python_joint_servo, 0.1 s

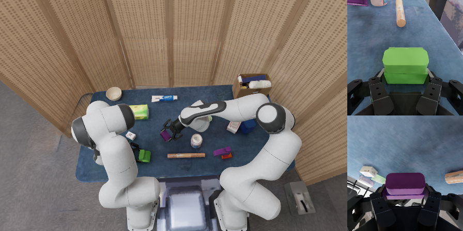R joints -39 50 66 -136 14 157 2, 384 121 98, -30 71 -64, -73 -60 -33, 60. L joints 8 24 24 -150 -56 116 133, 274 286 20, -5 -78 -62, -100 7 0, 61. Camera -141 46 1211, 52 2 -86, 0 -100 -2
right.servo_j([-0.676, 0.874, 1.145, -2.377, 0.246, 2.732, 0.029])
right.gripper.move(0.060)
left.servo_j([0.133, 0.418, 0.417, -2.611, -0.981, 2.017, 2.326])
left.gripper.move(0.061)

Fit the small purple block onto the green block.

right.servo_j([-0.694, 0.888, 1.192, -2.482, 0.093, 2.891, -0.242])
right.gripper.move(0.020)
left.servo_j([0.130, 0.424, 0.414, -2.613, -0.985, 2.026, 2.331])
left.gripper.move(0.021)
